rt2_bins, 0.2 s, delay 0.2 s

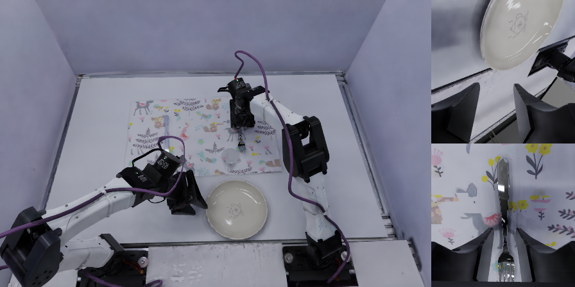R 468 -103 31, 41 1 -91, 2 -100 -1, 28. L 135 50 98, 9 -60 -79, 17 -77 61, 46. Camera -164 11 949, 52 -2 -85, -3 -100 1

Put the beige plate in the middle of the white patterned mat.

0 116 121 136 126 133 136 122 127 127 122 128 127 127 123
